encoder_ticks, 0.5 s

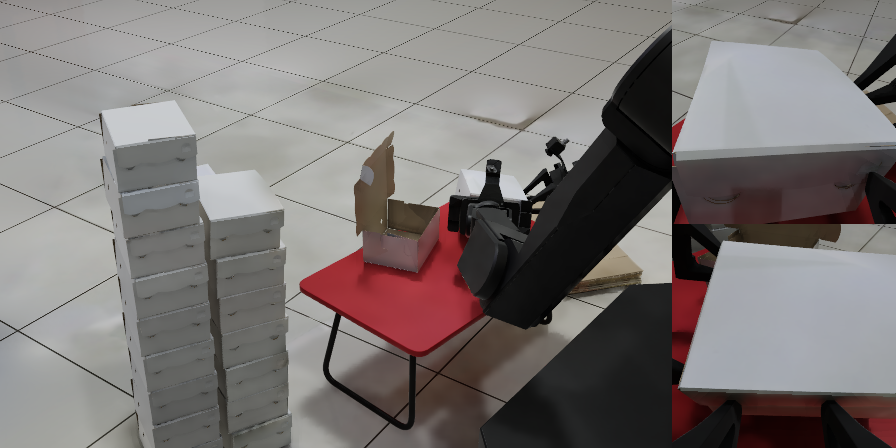R joints -10 45 35 -73 -36 26 -6, 429 -278 89, 70 60 -40, 64 -77 -2, 45. L joints 29 3 -56 54 19 -12 -4, 454 -190 97, 47 -81 -34, -86 -50 0, 100. Camera -272 1057 871, 58 -65 -49, -75 -66 -1
1931,2560,2448,1220,1637,2341,1980,45,2379,2084,1409,2661,2269,1908,1998,100

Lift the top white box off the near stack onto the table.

1914,2540,2459,1259,1662,2353,1943,44,2386,2098,1398,2601,2268,1897,2042,100
